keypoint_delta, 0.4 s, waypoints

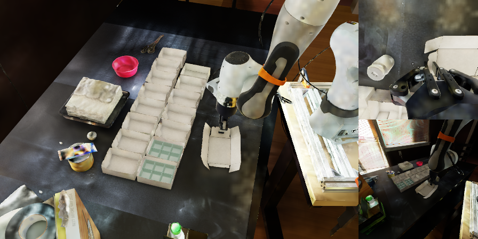R 165 888 716, -1 100 2, -14 1 -99, 17. Camera 916, 0 76 65, 100 0 0

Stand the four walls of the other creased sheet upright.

R497489490502501479507500513
